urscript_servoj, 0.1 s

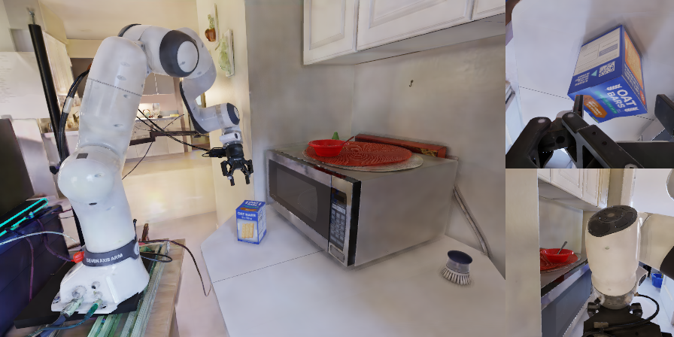R joints 14 22 41 -115 -35 106 138, 372 347 202, 8 -46 -88, 89 43 -14, 71. Camera 287 -615 537, 14 95 -27, 99 -15 -4
servoj([0.2460, 0.3807, 0.7190, -2.0094, -0.6157, 1.8421, 2.4013])
rq_move(49)

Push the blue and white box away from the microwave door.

servoj([0.3573, 0.5027, 0.6699, -1.9090, -0.6884, 1.7229, 2.5224])
rq_move(50)
